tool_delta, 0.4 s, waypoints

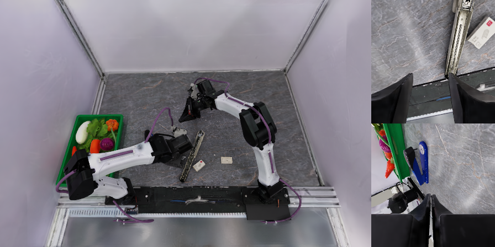R -49 867 516, -82 57 -2, 57 82 6, 0. L -72 862 296, 12 92 37, 96 -2 -27, 48. Camera 963, -3 87 49, 100 3 0

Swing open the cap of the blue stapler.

R507488560497485495500 L538424517504497485501
